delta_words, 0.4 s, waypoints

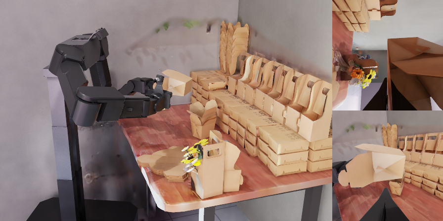R 5 506 1603, 41 0 91, 91 9 -41, 0. L 29 542 1741, 81 -1 -59, -1 -100 0, 2. Camera 835, 0 34 94, 100 0 0

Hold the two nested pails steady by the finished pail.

R down 8 away 1 cw 1 open 13 L right 5 down 2 away 8 tipaway 3 cw 2 tipleft 3 close 2
